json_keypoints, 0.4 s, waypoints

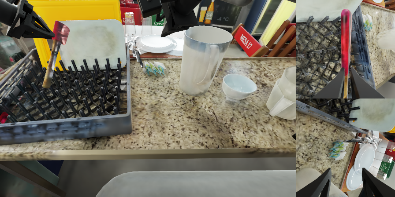R 505 15 296, 53 40 -74, 68 31 66, 44. L 547 372 255, 40 -59 -70, -14 -79 59, 8. Base. Camera 63 60 447, 71 -1 -71, -1 -100 1
{"right": {"points": [441.3, -33.3, 385.1, 483.2, 5.0, 274.6, 527.2, 25.1, 317.0]}, "left": {"points": [499.2, 443.4, 339.1, 545.3, 361.2, 263.5, 549.2, 383.8, 246.7]}, "base": [0.0, 0.0, 0.000]}

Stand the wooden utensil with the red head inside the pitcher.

{"right": {"points": [420.0, -4.6, 370.8, 470.7, 28.9, 262.2, 507.8, 57.2, 308.0]}, "left": {"points": [511.7, 412.5, 351.7, 559.6, 320.0, 291.3, 564.0, 333.6, 277.3]}}
